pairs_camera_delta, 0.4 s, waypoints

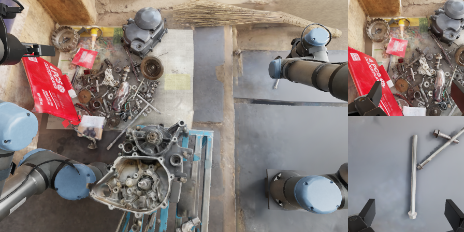R 559 -224 1145, 3 25 97, 92 38 -13, 88. L -391 -188 642, 3 -24 97, 100 3 -3, 87. Camera 989, -3 -25 -97

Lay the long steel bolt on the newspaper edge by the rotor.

R: position x=+10 y=+16 z=+41 rotation rx=-0.1 ry=+0.1 rz=+0.0
